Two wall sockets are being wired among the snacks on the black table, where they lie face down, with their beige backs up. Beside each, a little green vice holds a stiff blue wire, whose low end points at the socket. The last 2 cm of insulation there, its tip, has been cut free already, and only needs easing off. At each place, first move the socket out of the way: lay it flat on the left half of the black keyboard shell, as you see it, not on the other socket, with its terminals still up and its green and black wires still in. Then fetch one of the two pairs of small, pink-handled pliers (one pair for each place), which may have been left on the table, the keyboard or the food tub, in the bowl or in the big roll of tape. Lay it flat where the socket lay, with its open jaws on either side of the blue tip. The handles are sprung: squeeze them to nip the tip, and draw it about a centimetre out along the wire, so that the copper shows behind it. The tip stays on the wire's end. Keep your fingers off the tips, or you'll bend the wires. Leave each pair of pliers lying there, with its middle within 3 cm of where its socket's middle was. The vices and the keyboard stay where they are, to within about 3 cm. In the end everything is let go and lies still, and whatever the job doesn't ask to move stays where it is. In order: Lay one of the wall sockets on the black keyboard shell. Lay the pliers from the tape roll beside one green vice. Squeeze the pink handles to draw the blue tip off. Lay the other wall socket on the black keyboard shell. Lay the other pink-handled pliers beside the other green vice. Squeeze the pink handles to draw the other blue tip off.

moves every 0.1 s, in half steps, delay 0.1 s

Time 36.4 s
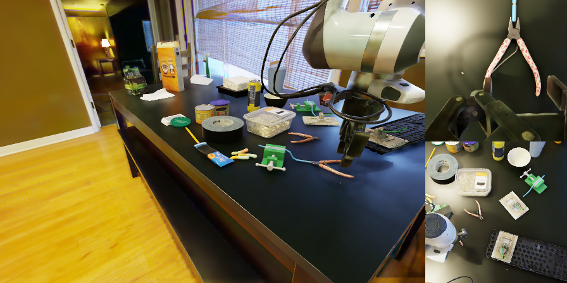C527 R581576365493600501538502592071e591411327

R504520489502506486511
R506520499503504492500
R507522506504504494500
R502524508503504496500
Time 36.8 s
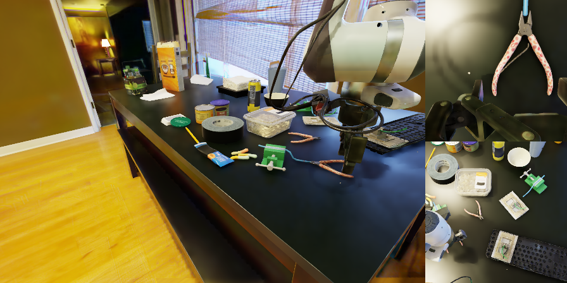C527 R582579362499600499540501591086e588413326

R498524510
R494520512
R495514513
R494510512
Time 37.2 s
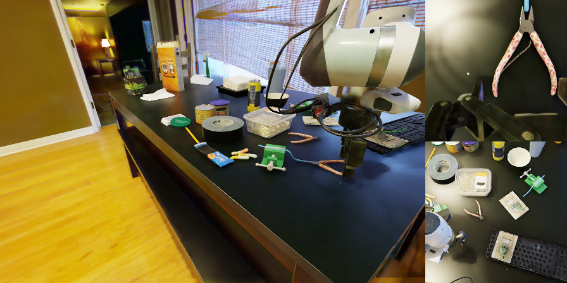C527 R582581362499600499542501591086e586414328

R495508509
R495506509
R497506508
R499506507
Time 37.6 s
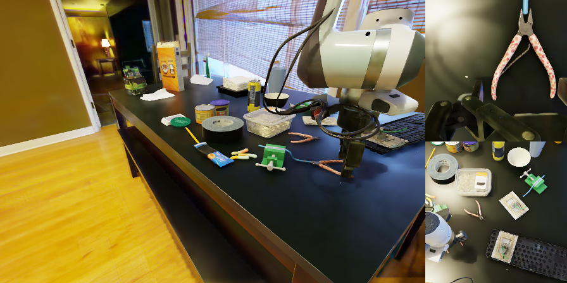C527 R582581362500600500542500591086e586415329

R500504504
hold
hold
hold
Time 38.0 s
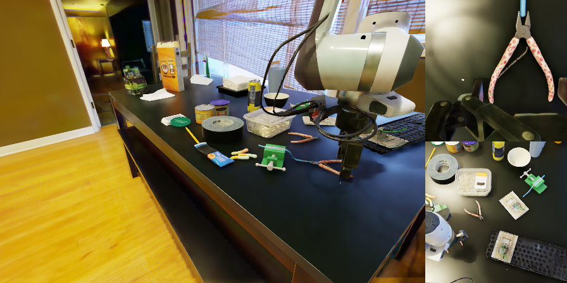C527 R582582363500600500542499591086e585416330

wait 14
R499496498500500500494
R499496498500500500494
R499496498500500500490
R501496497500500500495
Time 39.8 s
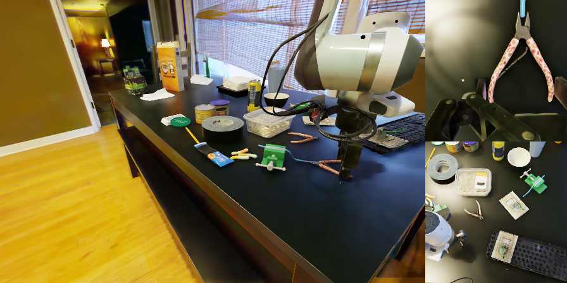C527 R582582363500600501542499591080e585416330

R501496497
R503498496
hold
hold
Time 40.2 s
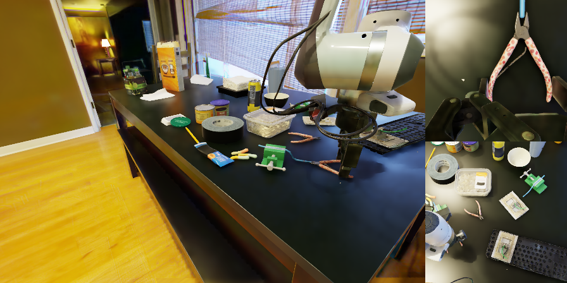C527 R582582363500600501541499591075e585416330

hold
hold
hold
hold
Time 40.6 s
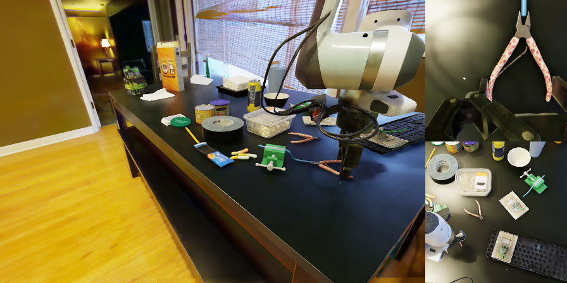C527 R582582363500600501541499591075e585416329

R500500500500500500481
R498500501500500500481
R499500503500500500483
R499502503500500500488
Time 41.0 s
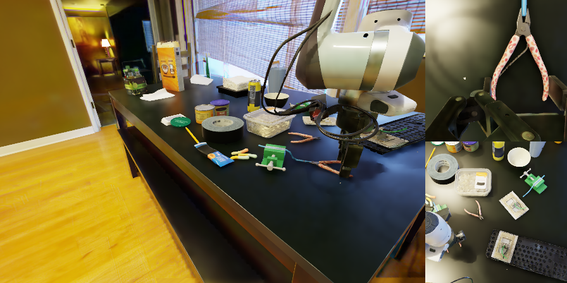C527 R582582363500600501541499591067e585416329

R501502502500500500488
R501502502500500500488
R501502502
R501502502
R501502502
R501502502
R501496502
R501490502
R500490500
R501490497
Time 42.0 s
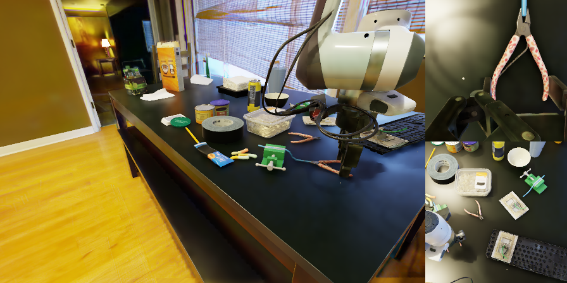C527 R582582363501600501541499591067e585416329

R505492496
R506494495
R510496493
R512498492
R514498491
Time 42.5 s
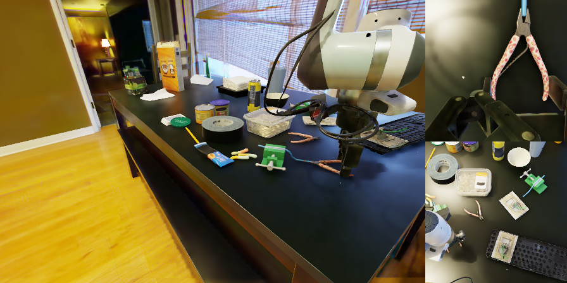C527 R582581363501600501541499591067e585415329

R513498494
R511498495
R507498497
R505498497
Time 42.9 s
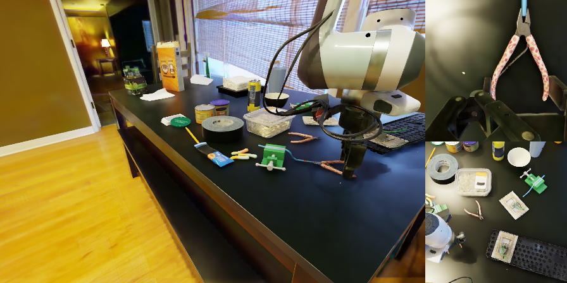C527 R583581362501600500541499591067e585415329

R504498498
R504498498
R504496500
hold
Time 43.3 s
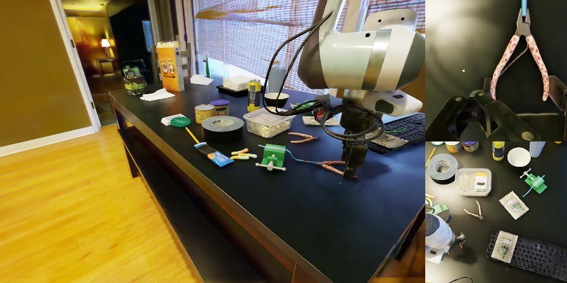C527 R584582362501600500541499591067e586415329

hold
R498496501
R498496501
R498496501
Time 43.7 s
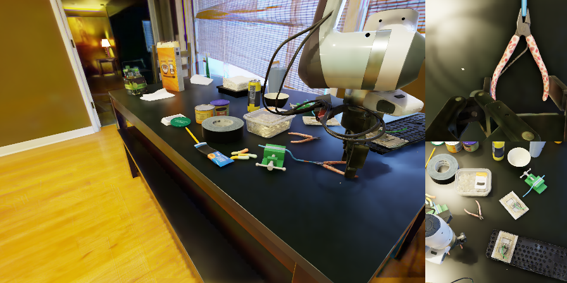C527 R584581362501600500541499591067e586415330

R498496501
R498496501
hold
hold
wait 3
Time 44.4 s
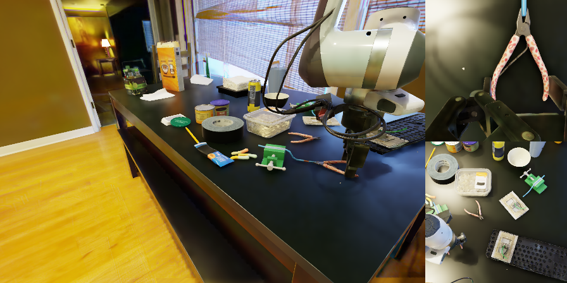C527 R584581362500600500541499591067e587415330

hold
R498502501500500500520
R498502501500500500520
R498502501500500500519
R500504500500500500511
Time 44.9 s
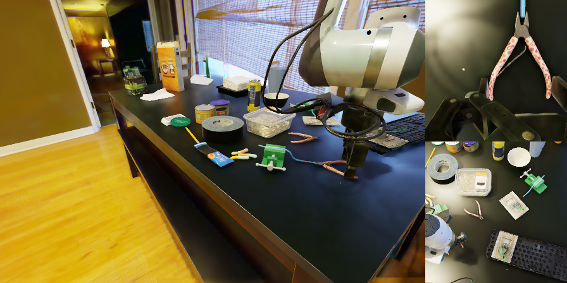C527 R584581362500600501541499591079e587415329

R504506498
R504508498
R504508498
R504508498
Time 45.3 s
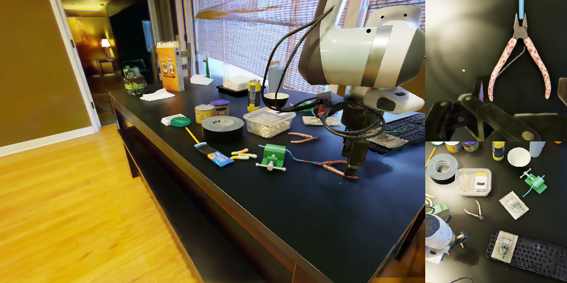C527 R584580362500600501542499591086e587414329

R502508499
R502508499
R500508500
R500506500
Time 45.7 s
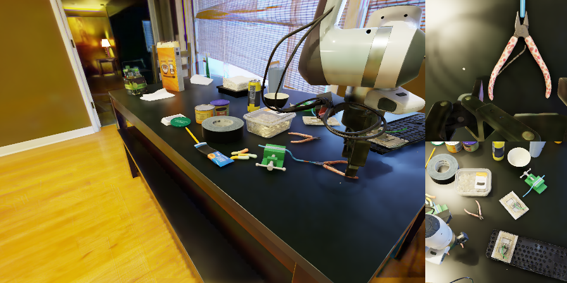C527 R584580362500600501541499591086e587415329

R498502501
R496498502
R496474502
R496452502
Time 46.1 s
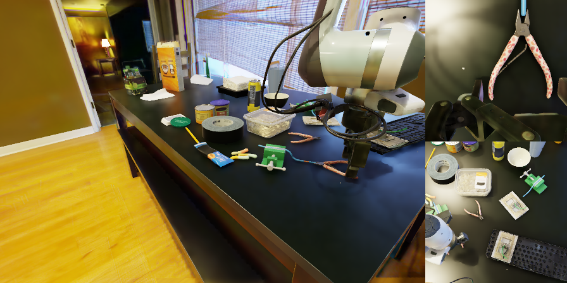C527 R584581362500600501541499591086e587415329

R503410512500488500500
R506374513499476503500
R508374523495448504500e666402412
R512382530492424506500e677416438
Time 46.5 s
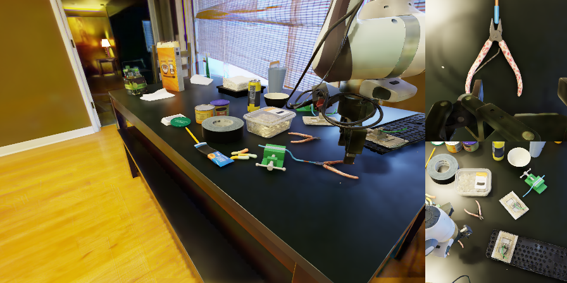C527 R585574371504600505534494594086e591410324

R516410534487404506500e644438467
R523436544486390504500e607462491
R524460551486386504500
R519480553490390502500
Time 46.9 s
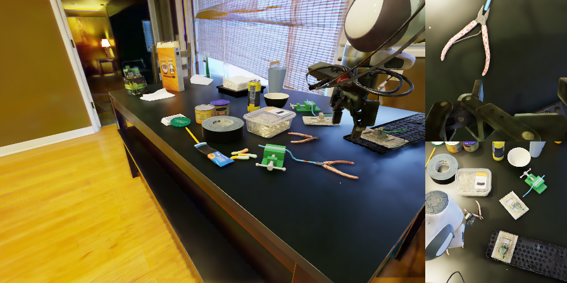C527 R588562380502600504491496599086e604403319

R514490558492392502500
R510498559493394499500
R511504561495396498500
R511508561494398496500
